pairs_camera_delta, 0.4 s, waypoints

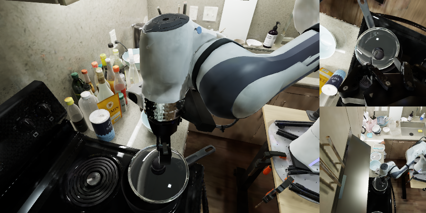R 7 129 486, -1 75 67, 8 66 -74, 64. Camera 686, 0 -72 -69

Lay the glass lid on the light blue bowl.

position x=-10 y=+2 z=+5 rotation rx=+1.8 ry=+1.7 rz=+0.5 grip=+1
